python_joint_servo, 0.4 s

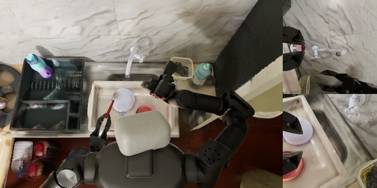R joints -60 -43 67 -135 -144 -20 -89, 390 -33 205, 30 23 -93, -43 -84 -34, 40. L joints 57 42 -12 -118 -8 -47 31, 244 179 195, 92 -33 20, -30 -94 -17, 14. Camera 28 -10 1215, 31 1 -95, 1 -100 -1
right.servo_j([-1.050, -0.744, 1.161, -2.356, -2.509, -0.357, -1.561])
right.gripper.move(0.040)
left.servo_j([0.992, 0.733, -0.212, -2.064, -0.144, -0.814, 0.538])
left.gripper.move(0.014)

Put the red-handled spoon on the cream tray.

right.servo_j([-1.138, -0.645, 1.198, -2.356, -2.730, -0.603, -1.559])
right.gripper.move(0.036)
left.servo_j([0.721, 0.804, -0.344, -1.897, -0.133, -0.890, 0.342])
left.gripper.move(0.000)
